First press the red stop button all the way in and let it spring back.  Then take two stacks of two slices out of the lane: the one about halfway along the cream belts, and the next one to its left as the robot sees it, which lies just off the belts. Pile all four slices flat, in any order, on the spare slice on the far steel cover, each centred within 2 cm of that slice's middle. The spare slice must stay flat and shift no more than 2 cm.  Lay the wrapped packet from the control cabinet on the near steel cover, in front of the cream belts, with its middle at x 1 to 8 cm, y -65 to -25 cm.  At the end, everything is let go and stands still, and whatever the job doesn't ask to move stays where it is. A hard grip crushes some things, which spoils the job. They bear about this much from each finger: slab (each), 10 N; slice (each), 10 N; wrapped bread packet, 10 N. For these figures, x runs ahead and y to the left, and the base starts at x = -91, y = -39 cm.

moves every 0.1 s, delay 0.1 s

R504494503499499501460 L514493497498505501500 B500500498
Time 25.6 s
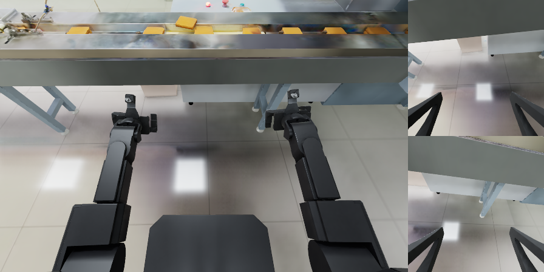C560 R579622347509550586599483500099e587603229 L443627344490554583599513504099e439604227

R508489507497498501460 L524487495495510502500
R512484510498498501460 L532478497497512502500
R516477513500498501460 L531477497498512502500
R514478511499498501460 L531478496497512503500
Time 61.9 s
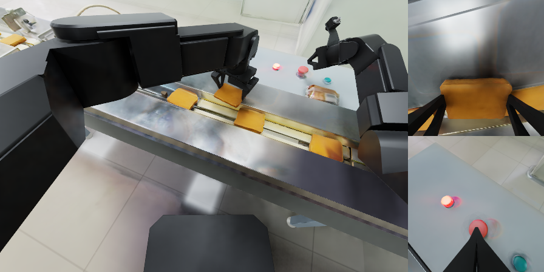C559 R599600391481571567596499528000e605573281 L524603353502600500581499441083e457535315

L499503501e505494501
L500502501e504493501
L498500503502500503500
L499499504
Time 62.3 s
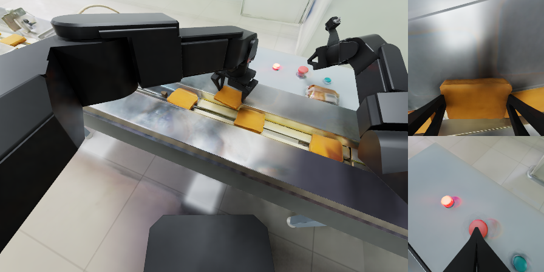C559 R599600391481571567596499528000e605573281 L524604352502600499581498441083e458534315

L499500503
L498500502
hold
hold
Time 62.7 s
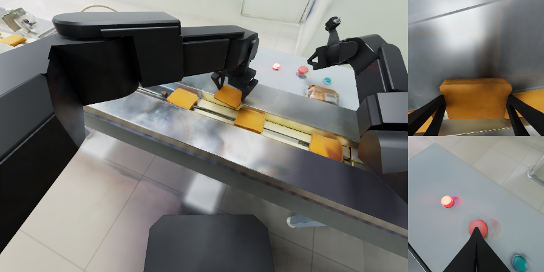C559 R599600391481571567596499528000e605573281 L524604353501600500581500441083e459534315

hold
hold
L500500500500500500517
L500499500500500500517
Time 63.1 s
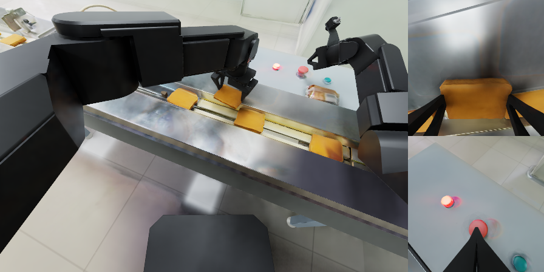C559 R599600391481571567596499528000e605573281 L524604353500600500581500441086e459534315

L500500500500500500510
hold
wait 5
L501486499
L501471498
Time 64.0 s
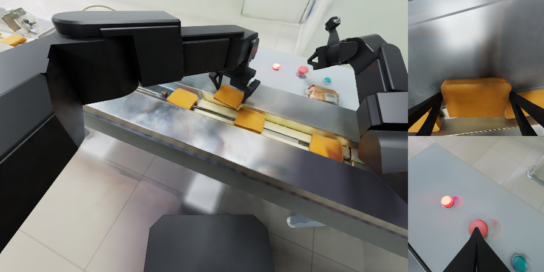C559 R599600391481571567596499528000e605573281 L523604353500600500581500442099e459533316

L507471492503499497500
L513482484506499495500e494484502
L516495472507498494500e494495501
L516499465510496496500
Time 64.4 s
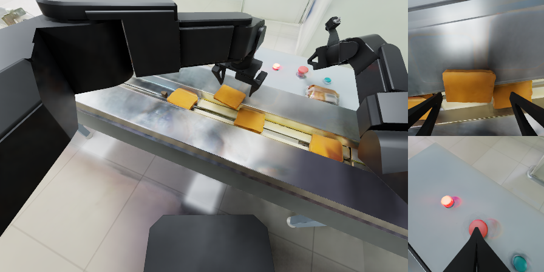C559 R599600391481571567596499528000e605573281 L526596350504600506585500448099e458529316

L518499465508499495500
L521502460507500494500
L520503462508497493500
L521503460505499493500
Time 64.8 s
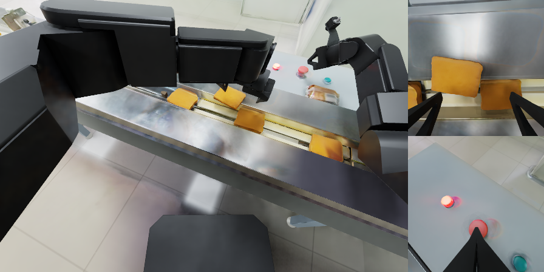C559 R599600391481571567596499528000e605573281 L530596342506597523591504458099e458531316

L522503465505500494500
L519503473505500494500
L513504479502501496500
L508508486
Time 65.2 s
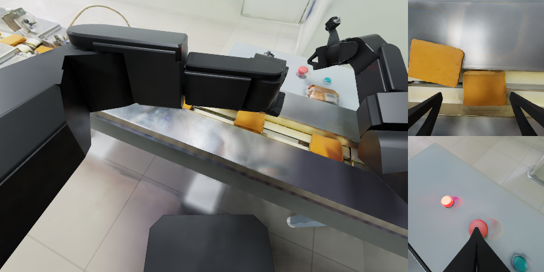C559 R599600391481571567596499528000e605573281 L535598333511594532593502463099e461538315

L507508492
L505510493
L505509494
L503508497
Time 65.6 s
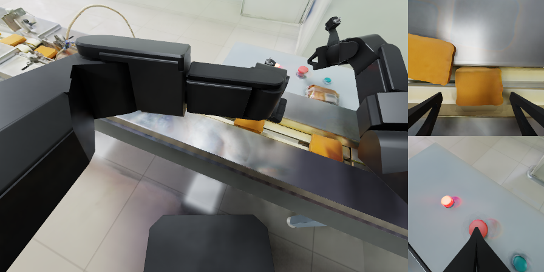C559 R599600391481571567596499528000e605573281 L537600331513594532592501462099e462541314

L503509498
L502510498
L502508497
L501505497
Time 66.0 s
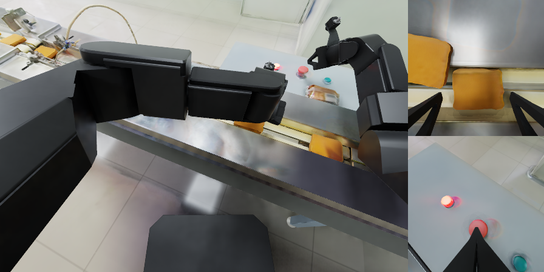C559 R599600391481571567596499528000e605573281 L537603331513594532592500462099e462543313

L502503498
L502502497
L502502497
L502502497
L501502497
hold
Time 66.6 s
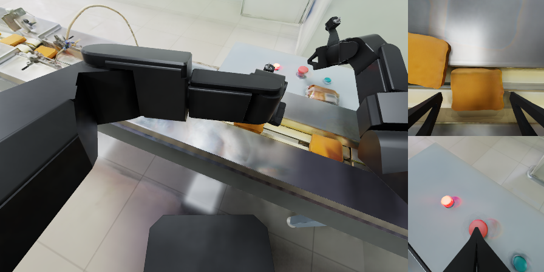C559 R599600391481571567596499528000e605573281 L537604331513594532592500462099e462544313

hold
hold
L500504499
L501508499
L500511499
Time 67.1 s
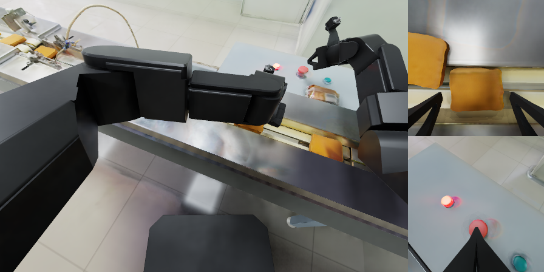C559 R599600391481571567596499528000e605573281 L538604330513594532592500461099e462545313

L499510500
L499507501
L499506501
L499507501
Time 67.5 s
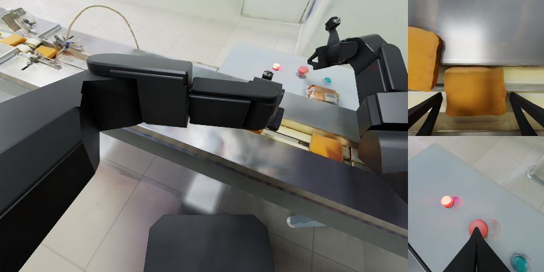C559 R599600391481571567596499528000e605573281 L538608330514594532592500461099e463548312

L499508500
L499505500
hold
L500499502
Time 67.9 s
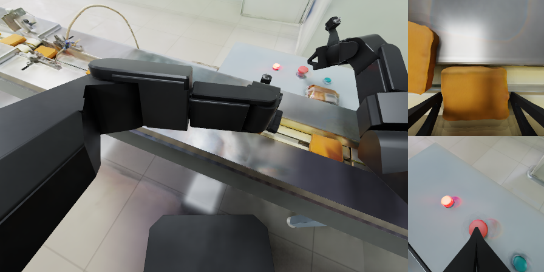C559 R599600391481571567596499528000e605573281 L538610329513594531592500461099e463549311

L500499502
L500499502
L499499502
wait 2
L500499501500500500486
L500500501500500500486
L500500501500500500493
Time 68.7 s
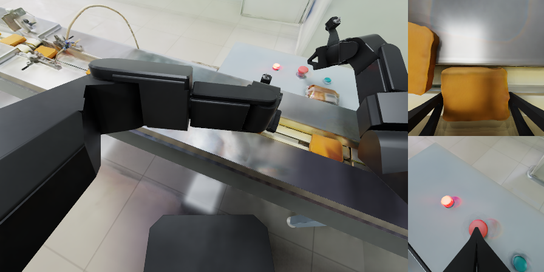C559 R599600391481571567596499528000e605573281 L538610330513594531592500461089e463549311

hold
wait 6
L501497498500500500495
L503495496500500500495
L507494494500500500495
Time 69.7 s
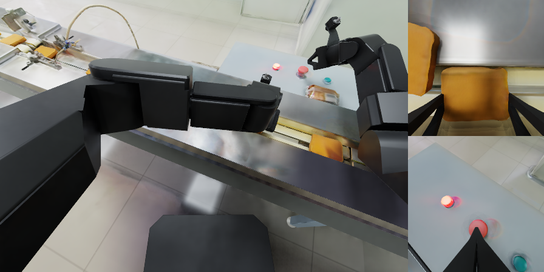C559 R599600391481571567596499528000e605573281 L538610330513594531592500462085e463549311

L510493493500501499508
L509473495
L503455498
L503454502502503499500
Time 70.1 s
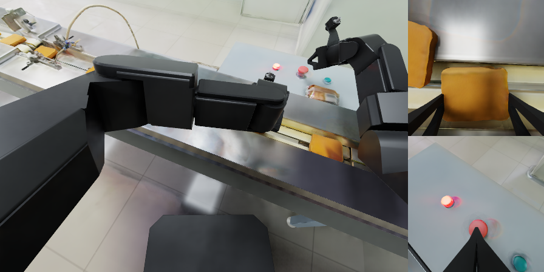C559 R599600391481571567596499528000e605573281 L539606329511594531593501464085e465547312

L503467500501503498500
L495483505499503499500
L489490511499504499500
L478491524500502499500e470499502
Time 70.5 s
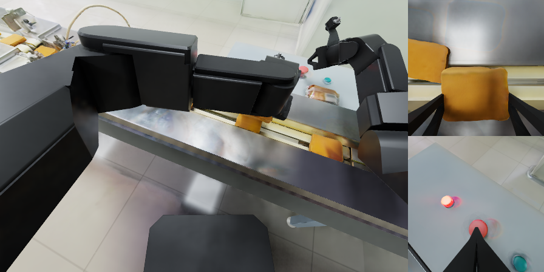C559 R599600391481571567596499528000e605573281 L539596330513594531591501459085e464538314

L473494529500501499500e466500501
L473498531500500498500
L473500530499501500500
L475499528
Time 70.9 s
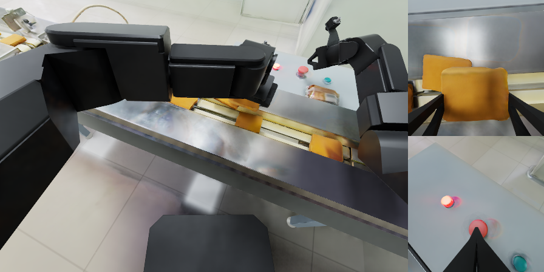C559 R599600391481571567596499528000e605573281 L531595340515594530588501453085e453537315

L479497525500499499500
L486494517
L488499513
L492503511500500499500
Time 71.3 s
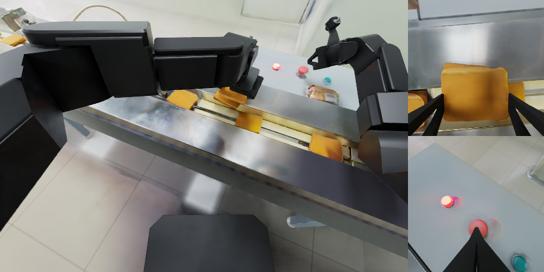C559 R599600391481571567596499528000e605573281 L525596348516594530588500452085e447536315

L492504508
L493505506
L496506503
L497508500
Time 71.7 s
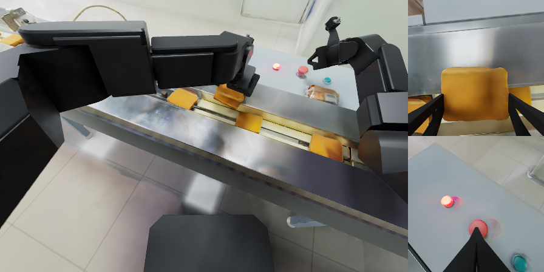C559 R599600391481571567596499528000e605573281 L523596351516594531588501452085e446537314

L497509499
L497509500
L497508500
L497506500
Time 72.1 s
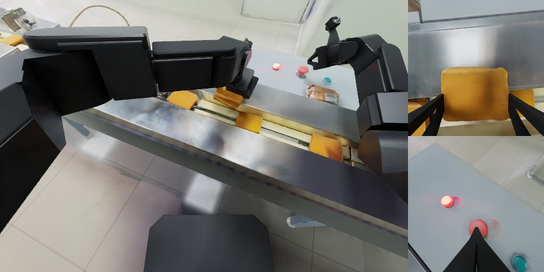C559 R599600391481571567596499528000e605573281 L523599351517594531588500452085e446538314

L498503499
L498502499
L498502499
L498502499
L498502499
L498501500
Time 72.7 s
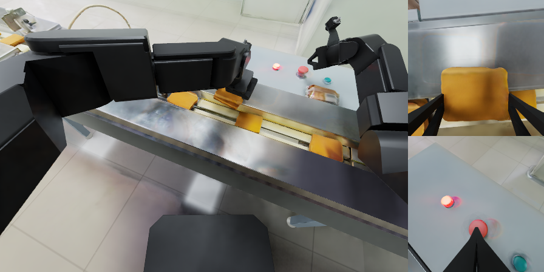C559 R599600391481571567596499528000e605573281 L523600351517594530588500452085e446539314

L498500500
hold
hold
hold
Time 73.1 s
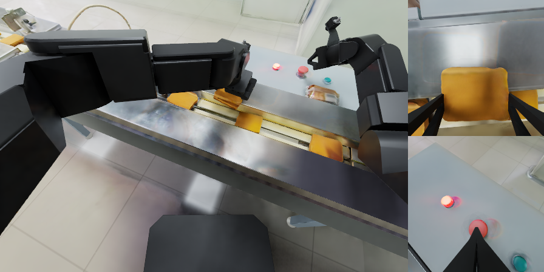C559 R599600391481571567596499528000e605573281 L523600351516594530588500453085e446539314

hold
hold
R500500500500500500540 L500499500500500500515
R500500500500500500540 L501500500500500500515
R500500500500500500540 L501499500500500500509
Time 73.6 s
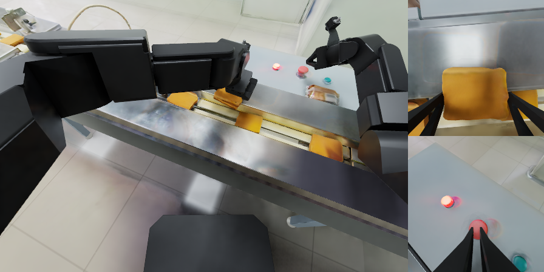C559 R599600391481571567596499528020e605573281 L523600351516594530588500453094e446539314

R500500500500500500540
R500500500500500500540
R500500500500500500529
R500500500500500500512
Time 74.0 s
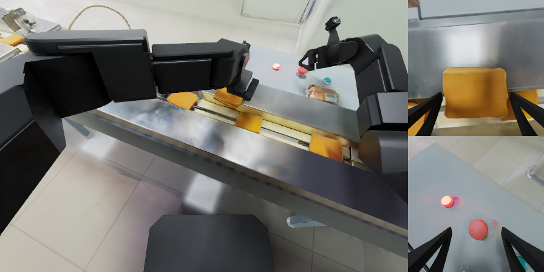C559 R599600391481571567596499528079e605573281 L523600351516594530588500453099e446539314

hold
hold
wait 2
R502500493497494497500 L500485499
R505500486493488494500 L501471498
